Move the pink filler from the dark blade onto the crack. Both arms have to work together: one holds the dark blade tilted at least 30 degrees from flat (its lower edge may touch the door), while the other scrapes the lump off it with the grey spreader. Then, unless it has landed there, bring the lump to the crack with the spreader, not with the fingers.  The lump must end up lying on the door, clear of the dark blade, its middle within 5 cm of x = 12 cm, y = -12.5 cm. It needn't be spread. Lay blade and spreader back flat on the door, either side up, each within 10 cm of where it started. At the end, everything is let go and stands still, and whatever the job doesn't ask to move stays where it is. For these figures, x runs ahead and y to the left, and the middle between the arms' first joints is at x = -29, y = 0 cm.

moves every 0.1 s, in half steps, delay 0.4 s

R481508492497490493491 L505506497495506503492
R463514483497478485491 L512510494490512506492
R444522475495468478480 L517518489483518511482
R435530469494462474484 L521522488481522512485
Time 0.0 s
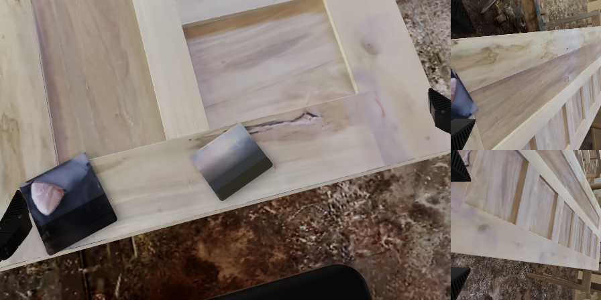C574 R582657325461558571587497550108e608644202 L418664285504559581600498496108e447645161

R429530467492458473479 L525520489480524514479
R428530465492458473485 L525522487478524514485
R429526469494460472481 L526522485478526514481
R429526469494460472487 L525522487480526514487
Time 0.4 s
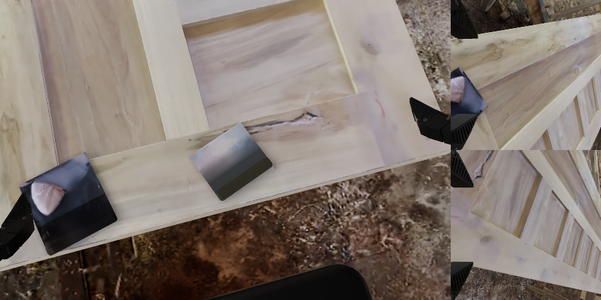C574 R572661321456566561574488566090e619639207 L421667283509567573599504485093e438641161

R427524469494458474484 L524522487478524514484
R429524471496458474489 L524522487478524514489
R431526472496458472487 L523522489478526514486
R433526472494458472491 L526524485479526512490
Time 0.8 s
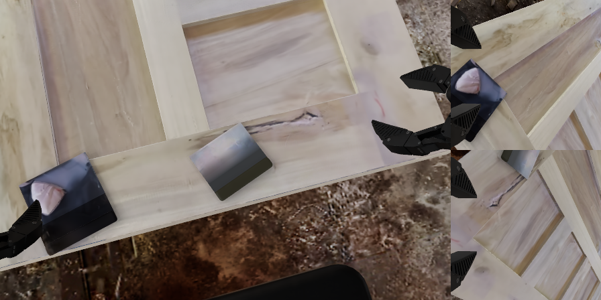C574 R559668314456578544549480585069e631632223 L425671281514578561594510466071e423634165

R432522476496458472489 L524522487478524514488
R431520478496458472493 L524524485478524514492
R432520476496460472492 L521522488478526514491
R431520480496460474495 L522522486478524514494e452446573
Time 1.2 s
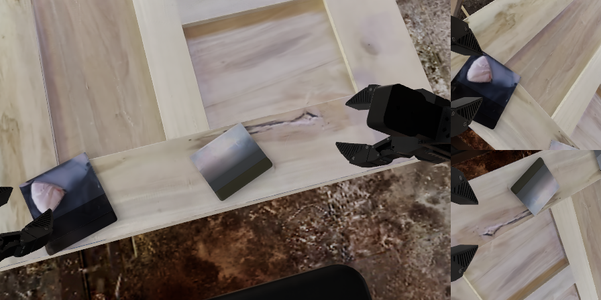C574 R544674307461588527518479596054e633625249 L430675278515588545585512449056e410625173

R429522478496458474495 L519520488480524514494
R433522479498458473500 L517520489480524516500
R437520479498462475500 L519522488478524514500
R442518483497466477500 L519518490481524512500
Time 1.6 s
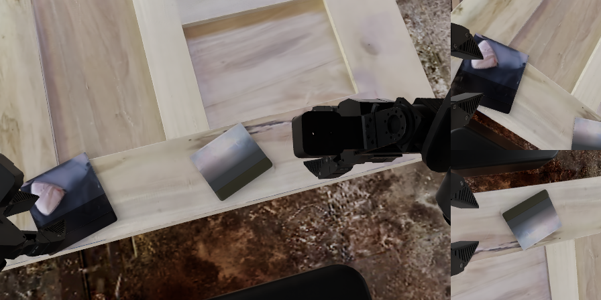C574 R531679301473596512486484598045e620618275 L436680275513595528573510433046e400616186

R454516487498472481500 L512516491485518511500
R463512490499478485500 L512514492485516511500
R473510492499484487500 L512514492488514508500
R477508493498486489500e453472518 L509510496490512506500
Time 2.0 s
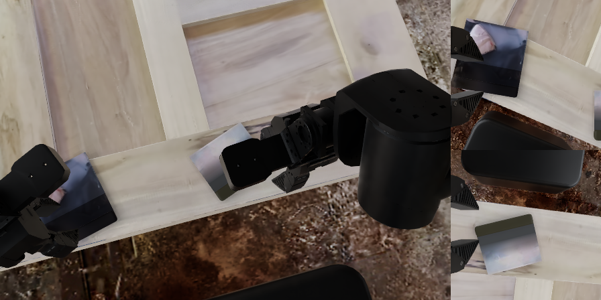C574 R520684296486599504461491592042e603611290 L439684273508599514561506421043e396610199

R483506494499488494500e464474514 L507508495490510506500
R484502498501490496500 L507508497492508506500
R492502500 L502506498497504503500
hold
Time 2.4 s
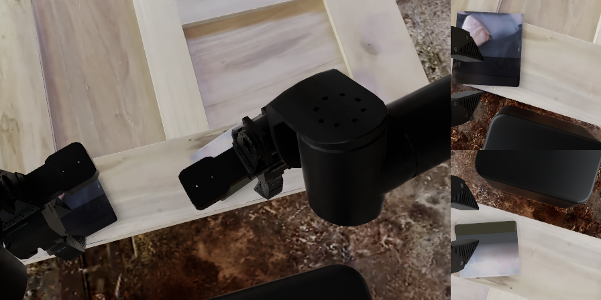C574 R512687293497600500447499584042e589605296 L442686271502600503551502414043e396608210

hold
hold
hold
R498514500 L498514500
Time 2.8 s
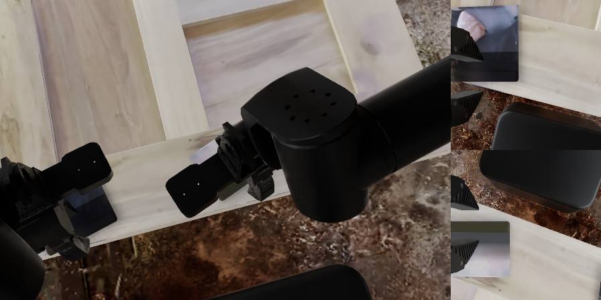C574 R510687293499600501443499582042e585603298 L443687271500600500548500412043e397608214

R498526502 L497526497
R500528502 L497528495
R500524500 L500522498
R500518500 L502518500
R500516500 L502516500
R500510500 L502512500
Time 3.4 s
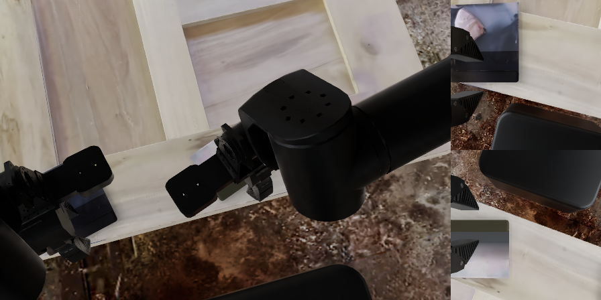C574 R510691293499600500443499582042e585604297 L442691271500600501548501412043e397609213

R500512500 L502510502
R498512500 L502512502
R500510498 L502508502
R498506498 L502506500
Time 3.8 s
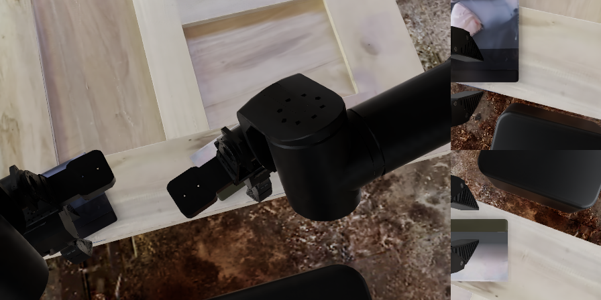C574 R510694293499600500443499582042e585606297 L442694271500600500548500412043e397611212

R500508500 L502506502
R500506500500500500460 L502504500500498500460
R500502500500500500460e495492503 L502500500500500500460
R500500498500500500468e495492503 L502500500500500500467
